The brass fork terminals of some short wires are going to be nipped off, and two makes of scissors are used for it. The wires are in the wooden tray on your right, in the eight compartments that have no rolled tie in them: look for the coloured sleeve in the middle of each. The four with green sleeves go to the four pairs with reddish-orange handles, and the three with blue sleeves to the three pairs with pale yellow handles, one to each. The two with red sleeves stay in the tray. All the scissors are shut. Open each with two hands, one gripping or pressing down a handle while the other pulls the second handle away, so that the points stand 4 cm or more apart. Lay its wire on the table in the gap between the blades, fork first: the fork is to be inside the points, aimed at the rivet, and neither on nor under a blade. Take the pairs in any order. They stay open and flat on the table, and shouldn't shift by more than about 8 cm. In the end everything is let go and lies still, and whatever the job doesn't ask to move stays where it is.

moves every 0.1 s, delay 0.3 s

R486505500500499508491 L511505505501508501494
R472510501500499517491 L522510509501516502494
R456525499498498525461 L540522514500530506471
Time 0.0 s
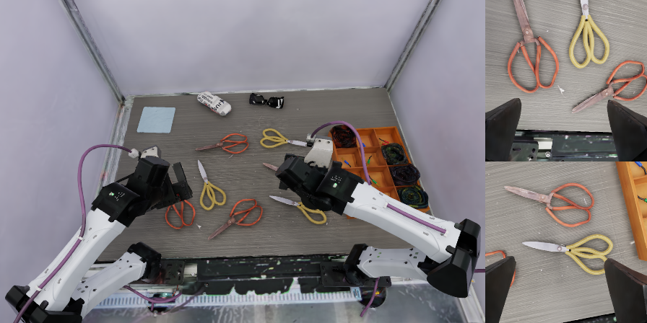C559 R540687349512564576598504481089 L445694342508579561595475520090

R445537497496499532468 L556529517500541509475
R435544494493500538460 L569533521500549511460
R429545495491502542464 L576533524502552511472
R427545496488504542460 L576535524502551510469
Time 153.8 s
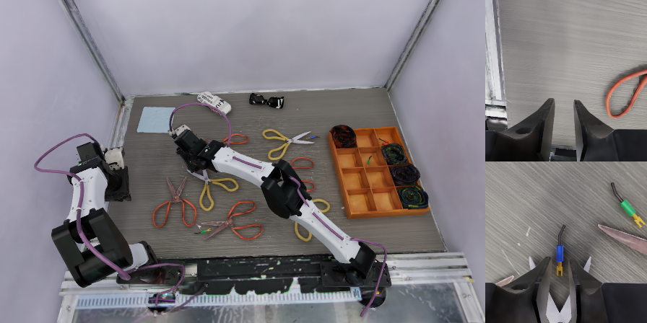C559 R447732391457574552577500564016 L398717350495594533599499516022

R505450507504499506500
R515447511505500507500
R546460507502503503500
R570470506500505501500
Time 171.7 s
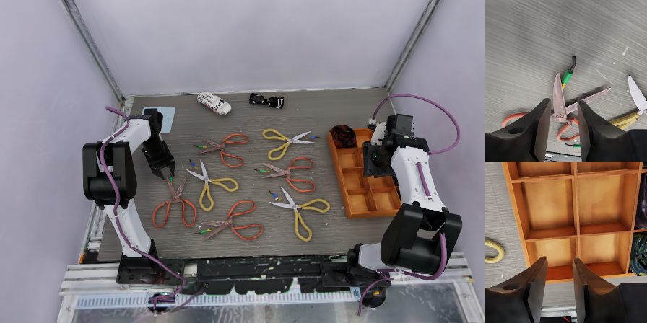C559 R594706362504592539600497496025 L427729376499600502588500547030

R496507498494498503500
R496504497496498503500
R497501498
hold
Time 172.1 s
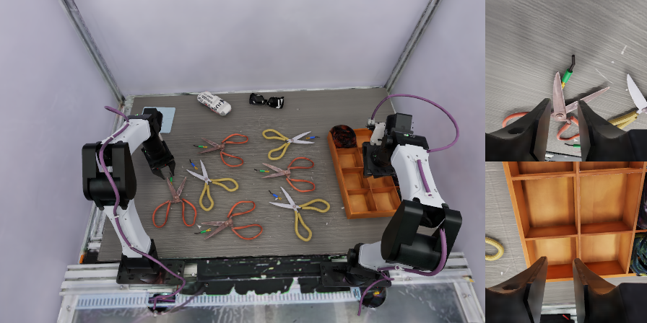C559 R594707362503593536600498498025 L427728376499600503588500547030

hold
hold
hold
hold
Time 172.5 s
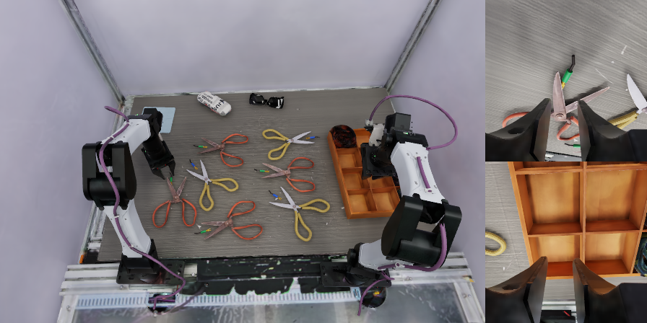C559 R593708361500594534600500499025 L427728376499600503588500547030

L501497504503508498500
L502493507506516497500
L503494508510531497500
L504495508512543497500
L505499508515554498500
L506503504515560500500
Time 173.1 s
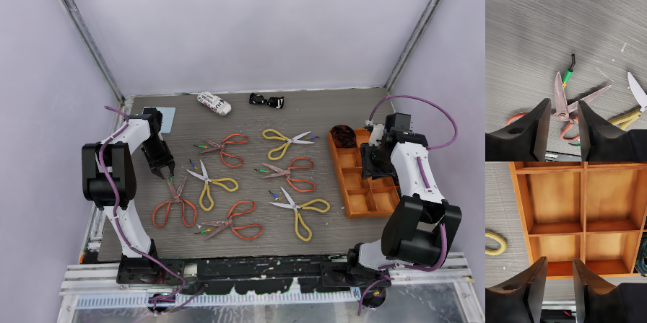C559 R592708361500594533600500499025 L426727377499600504591499541030

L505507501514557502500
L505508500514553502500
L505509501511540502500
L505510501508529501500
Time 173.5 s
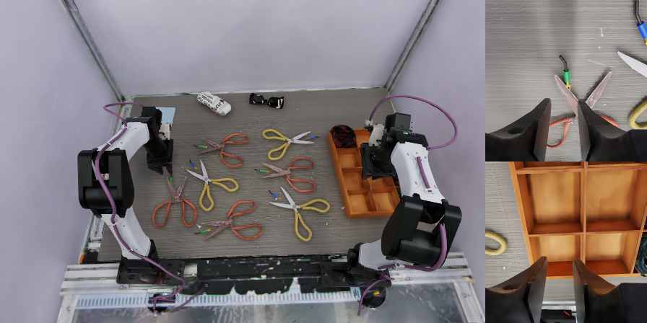C559 R592708361500594533600500499025 L427725378505599516600496497030

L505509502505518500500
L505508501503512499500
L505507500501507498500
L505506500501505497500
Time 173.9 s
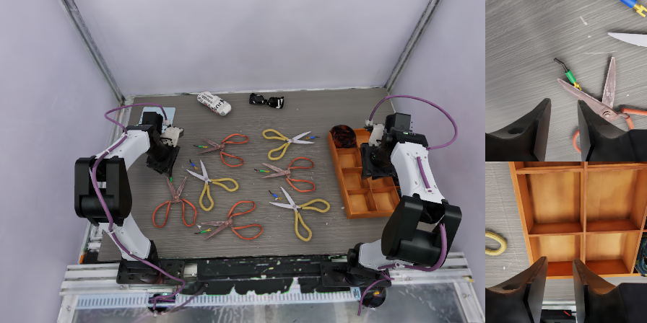C559 R592708361500594533600500499025 L427725377509597523593501462030

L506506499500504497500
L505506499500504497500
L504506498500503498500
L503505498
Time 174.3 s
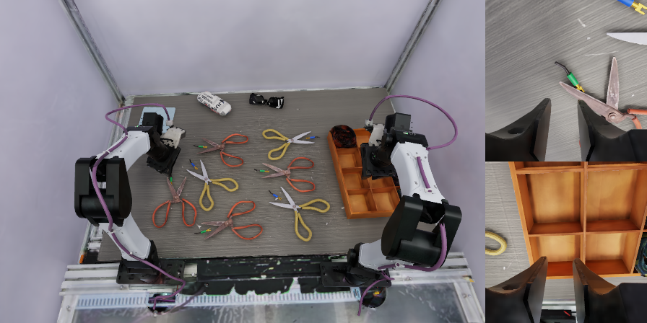C559 R592708361500594533600500499025 L427726378509597524590502457030

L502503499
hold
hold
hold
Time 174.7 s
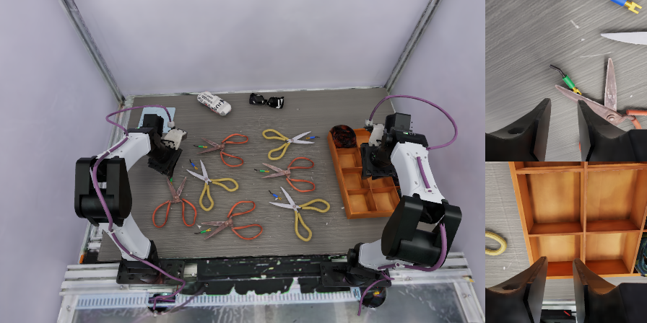C559 R592708361500594533600500499025 L428727378512596524589500455030

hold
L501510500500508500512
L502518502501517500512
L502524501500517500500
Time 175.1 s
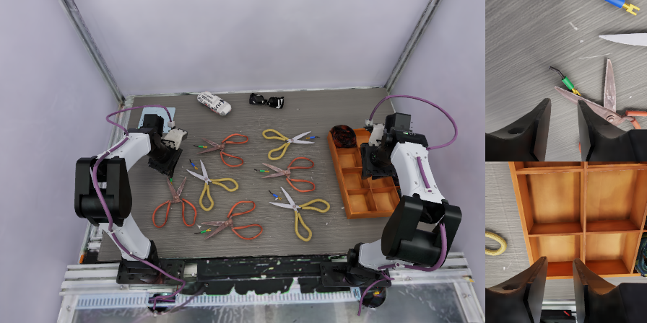C559 R592708361500594534600500499025 L428727378512596524589500454030

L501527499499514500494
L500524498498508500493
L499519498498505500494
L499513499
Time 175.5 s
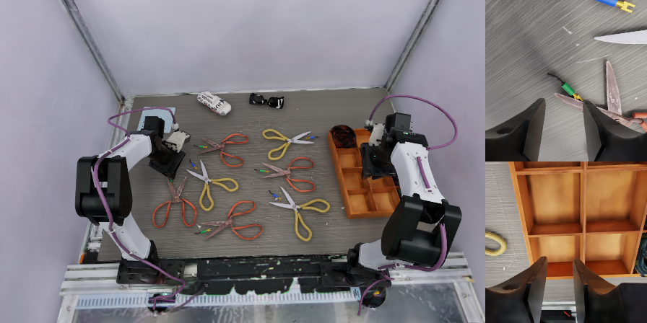C559 R593708361500594534600500499025 L428730378515596524583501445040

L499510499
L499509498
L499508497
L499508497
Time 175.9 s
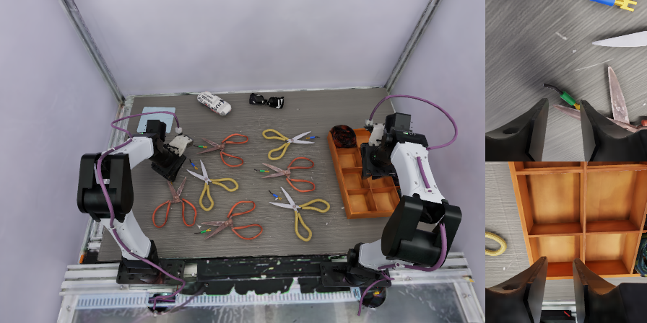C559 R593708361500594534600500499025 L429734378516596523580501440035

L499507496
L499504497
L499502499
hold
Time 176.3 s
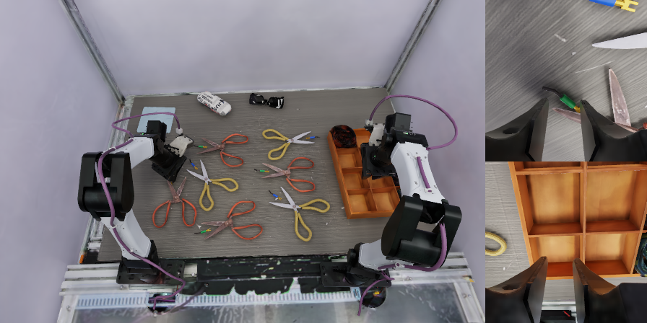C559 R593708361500594534600500499025 L429735378517596522580500440035

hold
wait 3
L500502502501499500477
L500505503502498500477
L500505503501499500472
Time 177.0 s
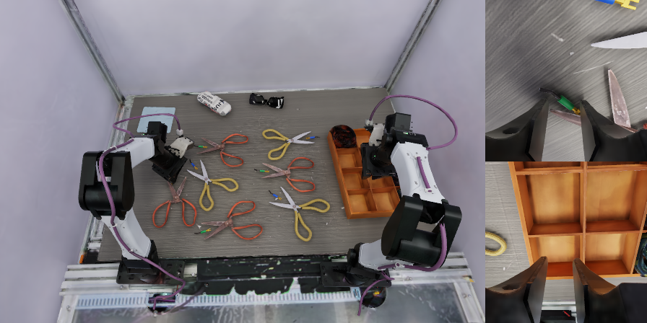C559 R593708361500594534600500499025 L429736377517596521580499439035

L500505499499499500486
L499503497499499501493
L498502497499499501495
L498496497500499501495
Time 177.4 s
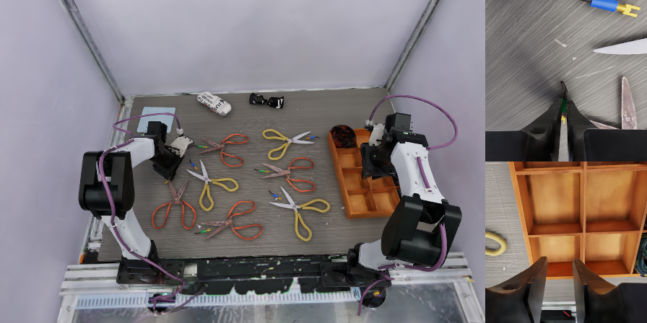C559 R593708361500594534600500499025 L429736379517596523580500439006

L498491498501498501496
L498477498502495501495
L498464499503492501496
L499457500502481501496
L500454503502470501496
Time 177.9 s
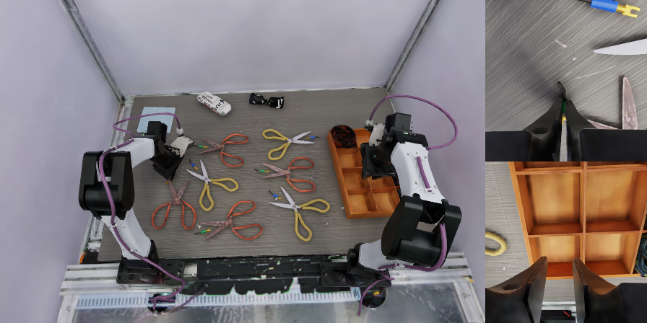C559 R593708361500594534600500499025 L429736379517596523580500439005

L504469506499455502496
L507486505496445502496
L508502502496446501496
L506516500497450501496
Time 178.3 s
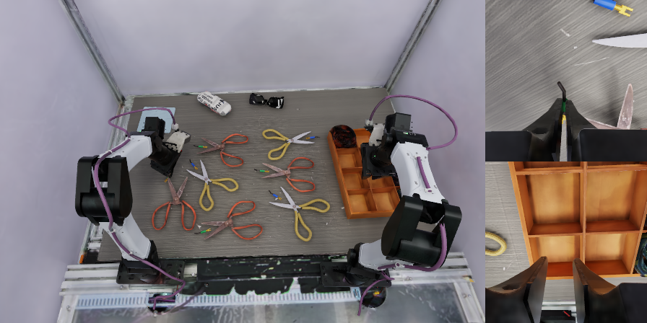C559 R593708361500594534600500499025 L429729378515596525587500451005

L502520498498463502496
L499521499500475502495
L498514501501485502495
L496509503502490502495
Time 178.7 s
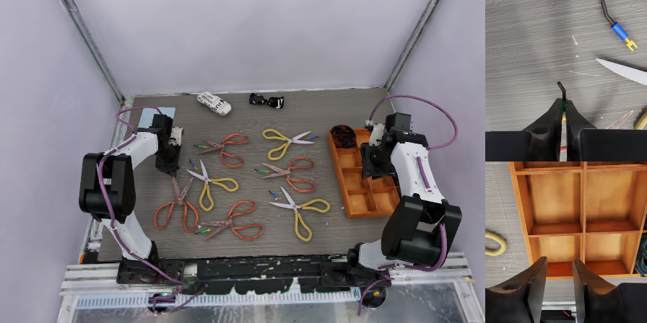C559 R593708361500594534600500499025 L433730378503597524600498492005

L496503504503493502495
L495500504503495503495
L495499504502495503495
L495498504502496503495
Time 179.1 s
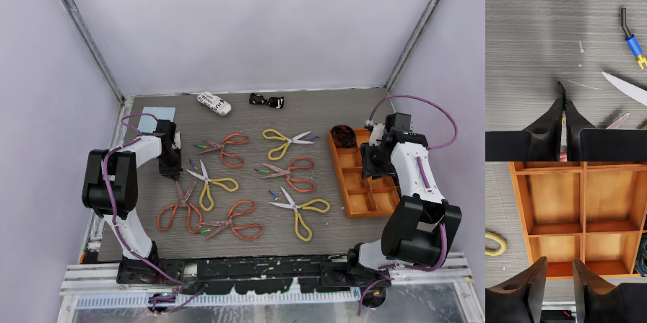C559 R593708361500594534600500499025 L433735377501597523600497506005

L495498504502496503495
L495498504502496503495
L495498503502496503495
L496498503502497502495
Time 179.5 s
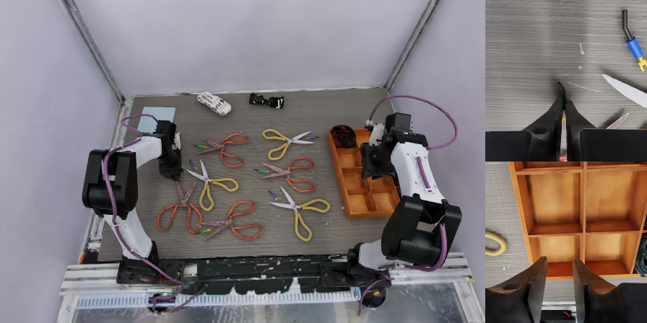C559 R593708361500594534600500499025 L433736377501597523600497507005

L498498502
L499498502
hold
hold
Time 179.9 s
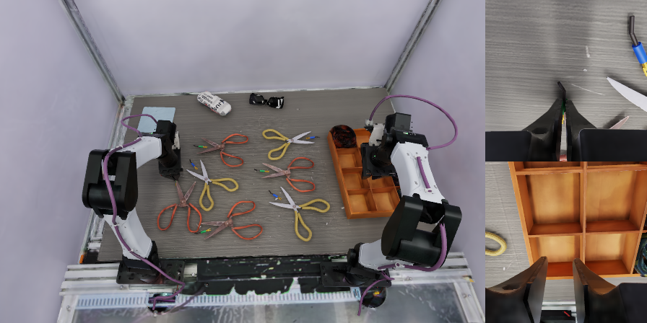C559 R593708361500594534600500499025 L432736378498597524600499510006

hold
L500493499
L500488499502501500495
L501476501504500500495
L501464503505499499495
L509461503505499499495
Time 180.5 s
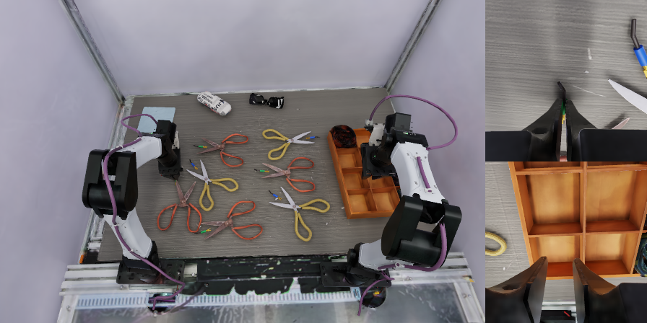C559 R593708361500594534600500499025 L432736378498597525599500511006

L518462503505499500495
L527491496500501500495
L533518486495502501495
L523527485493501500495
